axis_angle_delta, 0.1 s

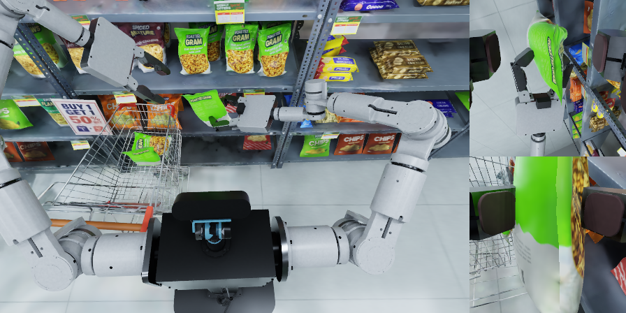R 600 24 46, 38 84 -39, 92 -37 10, 24. L 564 195 239, 23 -49 -84, 91 -19 36, 101. Camera -146 -30 928, 51 -3 -86, -4 -100 1

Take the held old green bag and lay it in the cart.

right position: 1.0 3.9 -0.9; rotation: -0.57 -0.48 0.67 5.1; gripper: 1.3
left position: 1.2 -3.4 -2.0; rotation: 0.08 -0.26 -0.96 6.3; gripper: 10.1
